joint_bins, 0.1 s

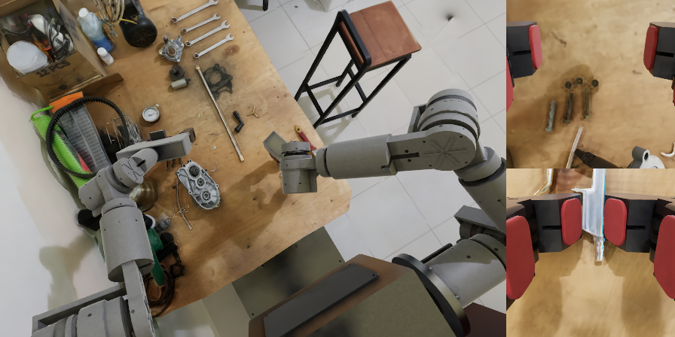R joints 17 106 126 70 129 -53 -44, 403 -176 12, 4 -13 -99, -96 -29 0, 19. L joints -41 109 96 -67 -32 -41 -157, 679 139 85, 41 -16 -90, -34 -94 1, 106. Camera 292 40 1056, 15 -9 -98, -49 -87 1

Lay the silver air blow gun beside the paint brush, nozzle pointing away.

128 128 128 128 129 128 128 32 128 128 128 128 128 128 128 255
